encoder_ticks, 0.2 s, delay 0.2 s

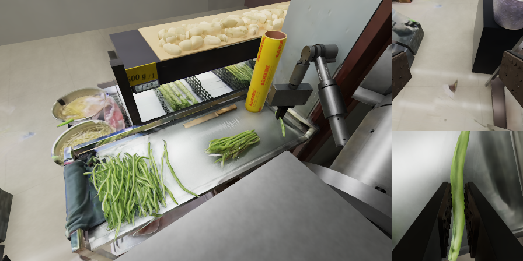R joints 94 -80 -43 -93 26 116 3, 398 -686 58, -1 0 -100, -50 -87 0, 10. L joints 119 124 -87 -109 10 26 -3, 438 455 -15, 79 3 -61, 2 -100 -2, 78. Torso joints 397. Base. Head -32 49. Camera 74 -32 661, 56 -35 -75, -53 -85 0
3118,1140,1560,994,2343,3365,2078,10,3398,3459,1062,803,2166,2345,2019,78,397,0,0,2048,1689,2602

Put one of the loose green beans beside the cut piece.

3101,1127,1546,1008,2345,3333,2078,8,3398,3459,1062,803,2166,2345,2019,78,397,0,0,2047,1689,2602
